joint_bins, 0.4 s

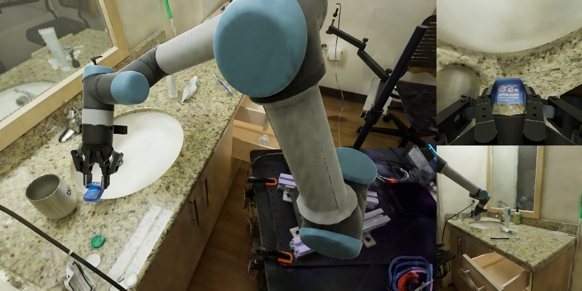R joints -208 -60 91 -101 -51 61, 21 647 68, -68 8 -73, -12 -99 0, 37. Camera -353 322 618, 67 -1 -74, -1 -100 0

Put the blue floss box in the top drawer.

88 111 148 115 112 152 1
